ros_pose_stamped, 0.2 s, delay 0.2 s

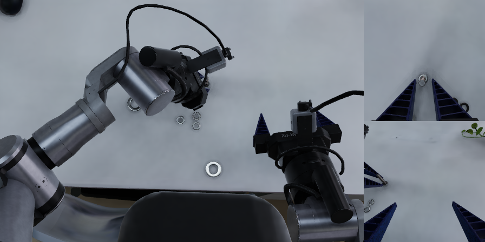R 343 -218 118, 80 12 -58, 16 -99 1, 103. L 427 -48 31, 23 -49 -84, -90 -43 0, 31. Camera 132 -5 1137, 18 0 -98, 3 -100 0
right_pose: {position: {x: 0.3428, y: -0.2180, z: 0.1182}, orientation: {x: -0.886, y: -0.076, z: -0.456, w: 0.031}}
right_gripper: {position: 0.1034}
left_pose: {position: {x: 0.4269, y: -0.0480, z: 0.0307}, orientation: {x: 0.811, y: -0.513, z: 0.236, w: 0.151}}
left_gripper: {position: 0.0309}

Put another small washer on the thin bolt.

left_pose: {position: {x: 0.4266, y: -0.0398, z: 0.0881}, orientation: {x: 0.817, y: -0.503, z: 0.239, w: 0.147}}
left_gripper: {position: 0.0495}
